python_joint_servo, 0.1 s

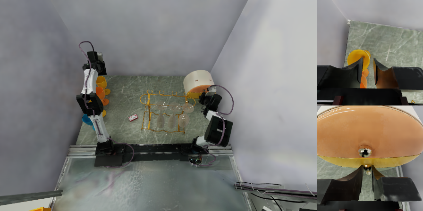R joints -22 81 33 30 -24 -8, 390 -397 141, 96 4 -28, 5 -100 -1, 20. L joints 8 125 126 -45 -3 2, 556 404 223, 72 16 -68, 17 -98 -4, 27. Camera -193 1 961, 52 -4 -85, -2 -100 4
right.servo_j([-0.389, 1.419, 0.575, 0.518, -0.421, -0.135])
right.gripper.move(0.020)
left.servo_j([0.134, 2.174, 2.205, -0.791, -0.054, 0.027])
left.gripper.move(0.027)

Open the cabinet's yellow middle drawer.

right.servo_j([-0.420, 1.369, 0.539, 0.504, -0.458, -0.147])
right.gripper.move(0.005)
left.servo_j([0.117, 2.104, 2.085, -0.757, -0.024, 0.074])
left.gripper.move(0.028)
